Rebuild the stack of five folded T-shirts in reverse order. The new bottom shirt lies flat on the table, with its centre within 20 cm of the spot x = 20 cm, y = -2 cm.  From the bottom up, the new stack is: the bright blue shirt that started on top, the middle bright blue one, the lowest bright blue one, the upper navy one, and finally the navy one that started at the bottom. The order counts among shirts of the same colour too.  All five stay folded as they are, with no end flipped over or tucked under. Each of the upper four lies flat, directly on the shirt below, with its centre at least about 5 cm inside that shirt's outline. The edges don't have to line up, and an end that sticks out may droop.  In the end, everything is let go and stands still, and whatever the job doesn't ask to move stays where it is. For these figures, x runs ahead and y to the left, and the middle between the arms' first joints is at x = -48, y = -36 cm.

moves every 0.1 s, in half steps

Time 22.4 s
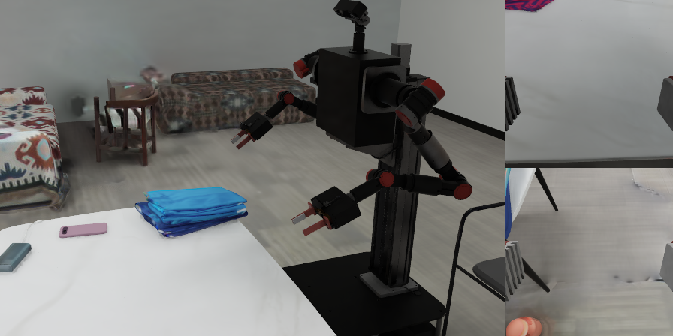C520 R483681809424560474468500595070e599665852 L536682612413538469466500594070e666669656

L483500505503502496500
L461496514503504496500
L427492525507506493490
L403494535510508487490
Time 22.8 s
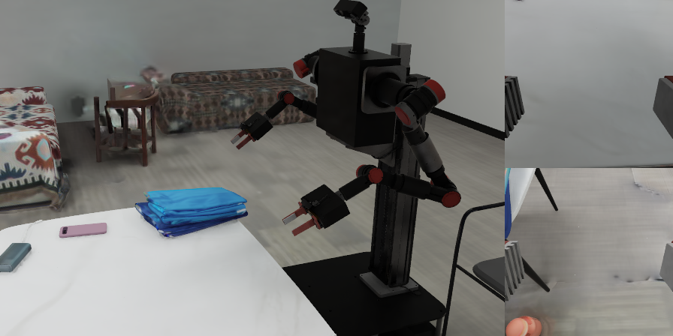C520 R483681809424560474468500595070e599665852 L526683616415545473468497595064e653674652

L387488546513512484486
L380488555513512482489e330524448
L384488568515512482484
L392488578515512482488
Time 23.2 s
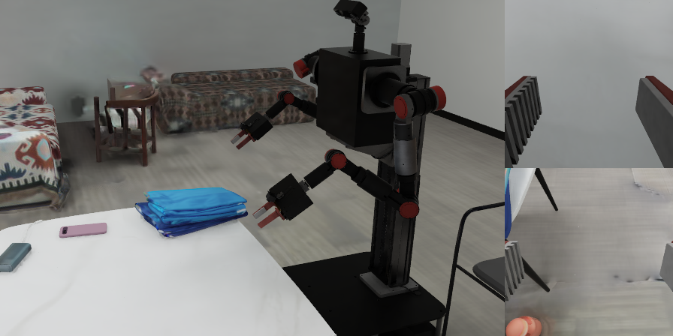C520 R483681809424560474468500595070e599665852 L503684629421560486475490596046e621678645

L402488589512510486493
L411488597510508489500
L418496604508508491500
L422498607508508491500
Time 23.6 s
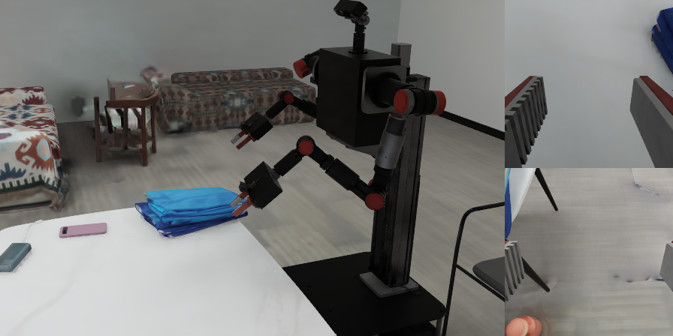C520 R483681809424560474468500595070e599665852 L485685650427569496479483596042e597673652

L426502607508508491500
L428504608508508491500
L433506611508506491500
L437508613508506491500
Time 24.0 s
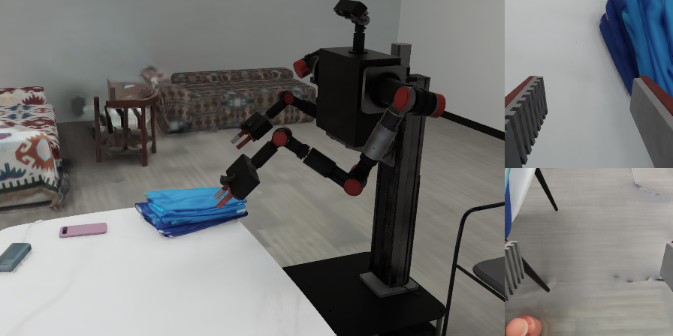C520 R483681809424560474468500595070e599665852 L472688674434575504481479596042e583665663

L443512616507508493500
L449514617507506493500
L456524606
L460530597
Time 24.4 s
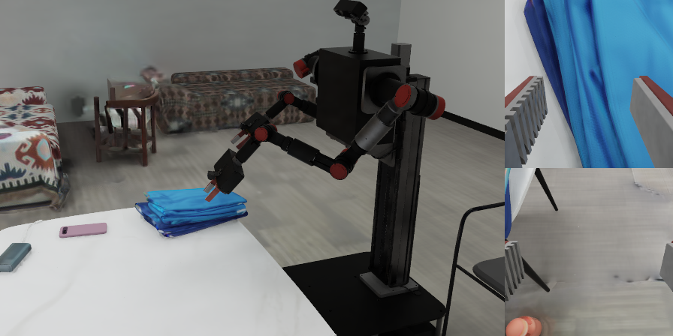C520 R483681809424560474468500595070e599665852 L463692695437577509483475595042e574657672

L473526569e476476508
L481514543e479482493
L487504516
L493498503
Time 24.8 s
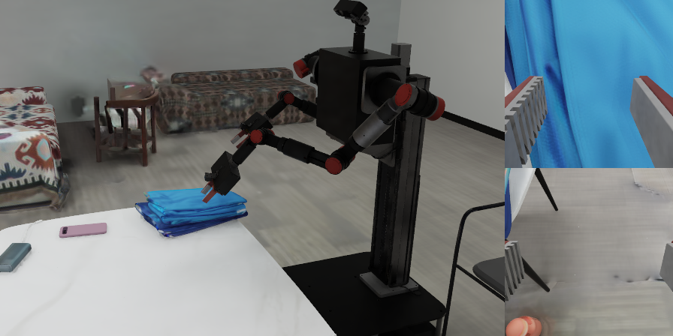C520 R483681809424560474468500595070e599665852 L459697705438578509483475595042e571653673

L496498497
L496496497
L496496497
hold
hold
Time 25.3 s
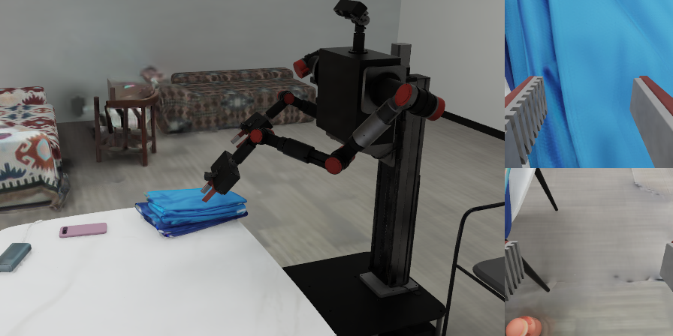C520 R483681809424560474468500595070e599665852 L459697705437577509483475595042e571653673

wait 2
L500502502
L500506502
L502508502
L502508502e495502481
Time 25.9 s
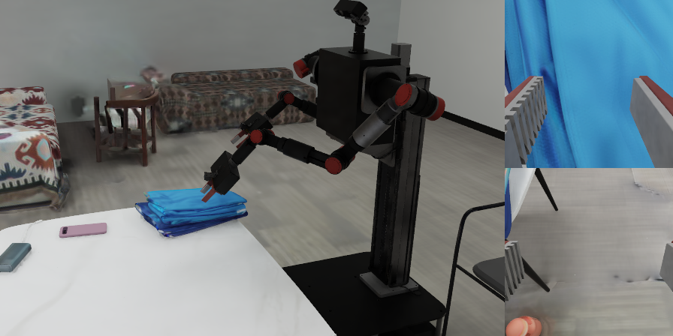C520 R483681809424560474468500595070e599665852 L459698706437577509483475595042e570653673

L500510502e494502477
L498510498
L500508498
L500508500
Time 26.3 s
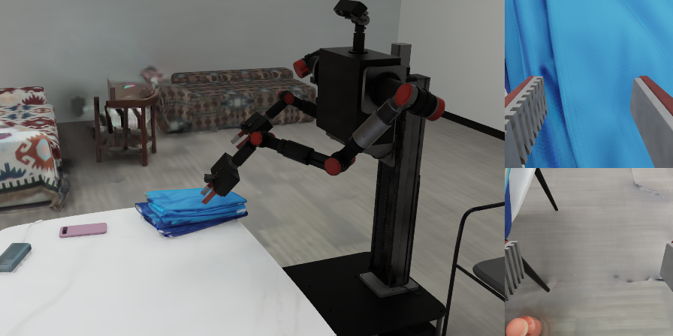C520 R483681809424560474468500595070e599665852 L459699706437577509483476596042e570653671

L500508500
L500508500e495500483
L500508500e493500479
L499508496
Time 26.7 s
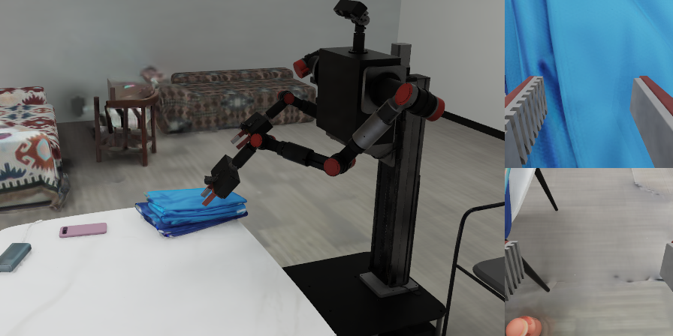C520 R483681809424560474468500595070e599665852 L459701706437577509483476596042e569653668

L500508498
L500508500
L500510500
L500508500
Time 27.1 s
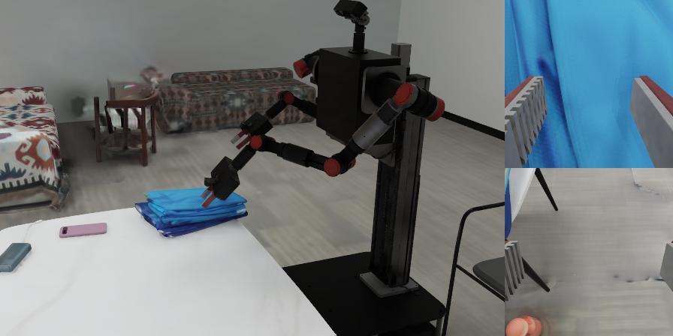C520 R483681809424560474468500595070e599665852 L459703706437577509483475595042e569653668

L500508500
L500508500e496500487
L500508500e494500485
L500508498
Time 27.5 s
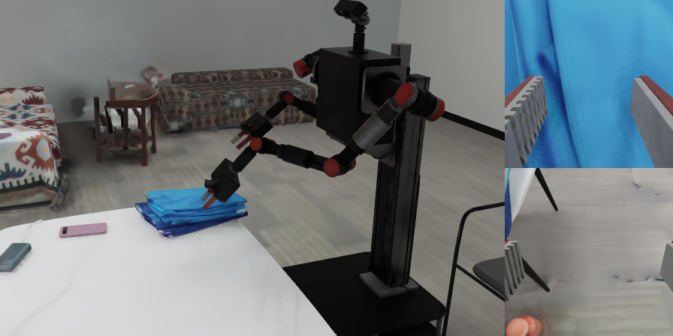C520 R483681809424560474468500595070e599665852 L459704706437577509483476596042e569653666

L500508500
L500508500
L500508500
L500508500
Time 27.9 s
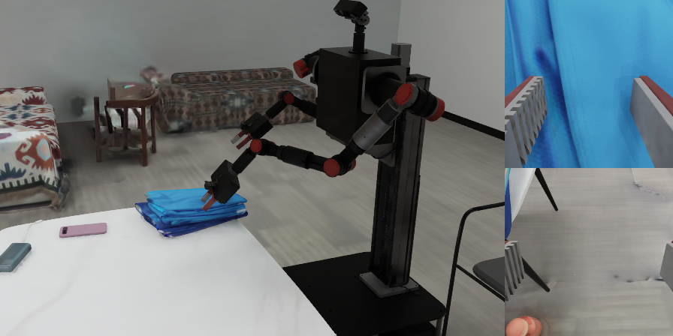C520 R483681809424560474468500595070e599665852 L458706706437577509484475595042e569653666

L500508500
L500500500
L500500500
hold
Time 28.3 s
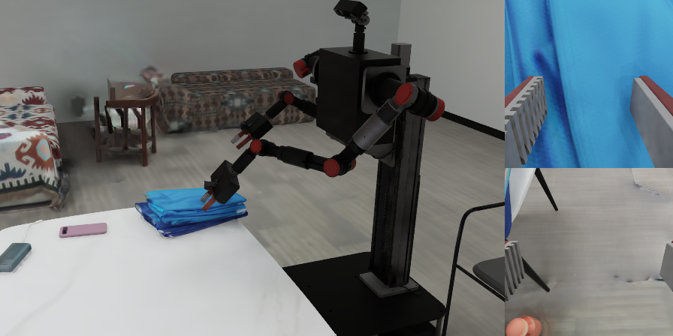C520 R483681809424560474468500595070e599665852 L458706706436577509484475595042e569653666

hold
hold
hold
L500494498500500500479
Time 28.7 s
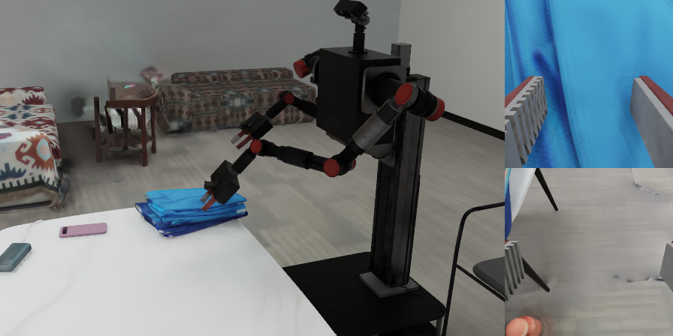C520 R483681809424560474468500595070e599665852 L458706706436577509484475595042e569653666

L500488498500500500479
L500492498500500500467
L500496500500500500475
L500498500500500500485
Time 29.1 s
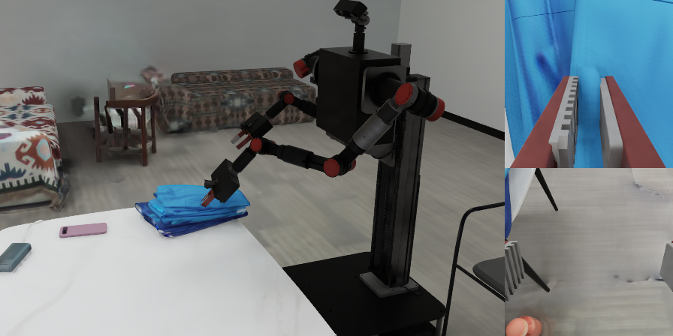C520 R483681809424560474468500595070e599665852 L458705706437577509485476596009e569653666

L500500500500500500492
L500500500500500502492
L500500500500500500492
hold
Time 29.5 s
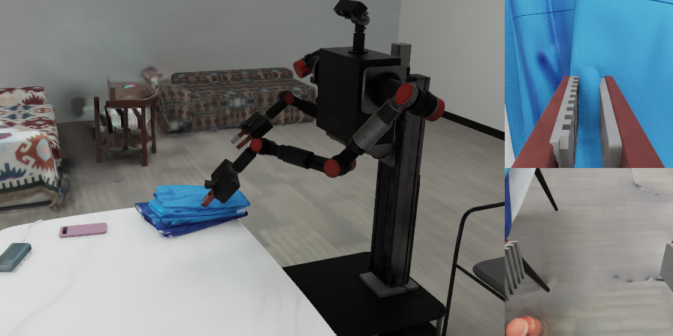C520 R483681809424560474468500595070e599665852 L459705706437577509484476596009e569654666

hold
hold
hold
L500482498
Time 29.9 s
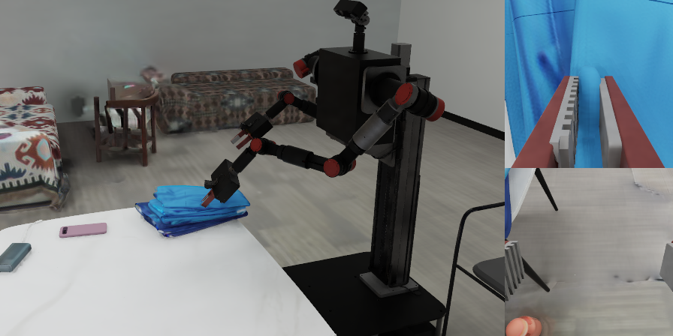C520 R483681809424560474468500595070e599665852 L459704706437577509484476596009e569654665

L501466494
L506456462498498500492
L509452433494498499492
L514468403492496499492
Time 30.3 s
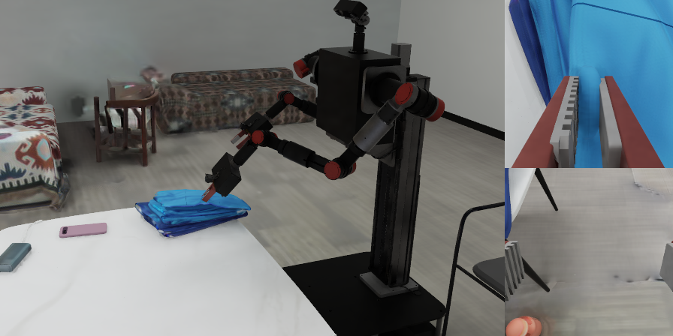C520 R483681809424560474468500595070e599665852 L460696696437577506483478596009e569655660

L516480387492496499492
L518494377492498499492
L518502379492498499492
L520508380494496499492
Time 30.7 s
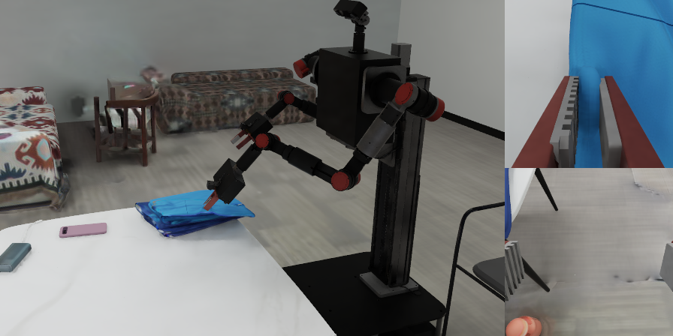C520 R483681809424560474468500595070e599665852 L463694674437578501481484597009e572658648

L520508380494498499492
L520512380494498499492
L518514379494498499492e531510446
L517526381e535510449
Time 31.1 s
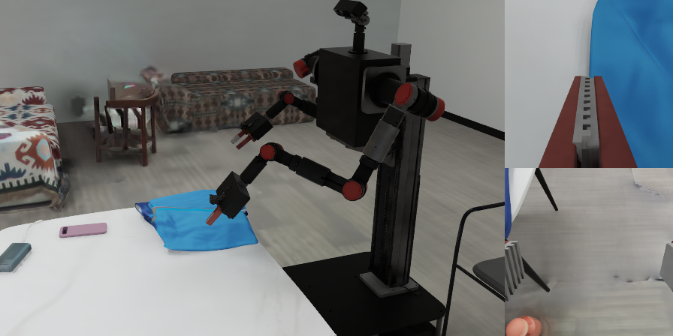C520 R483681809424560474468500595070e599665852 L468697646438578497480488597000e579661634

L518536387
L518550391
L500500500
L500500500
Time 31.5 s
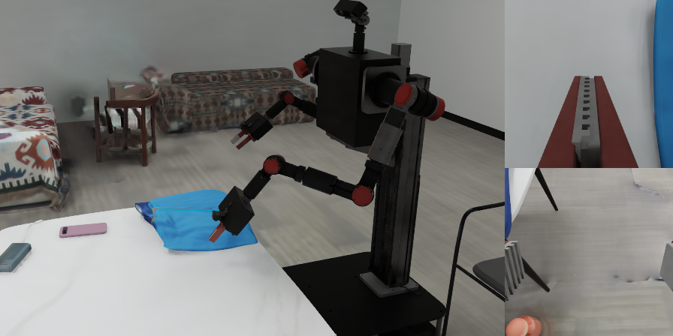C520 R483681809424560474468500595070e599665852 L470702634438578497480488597000e584662627

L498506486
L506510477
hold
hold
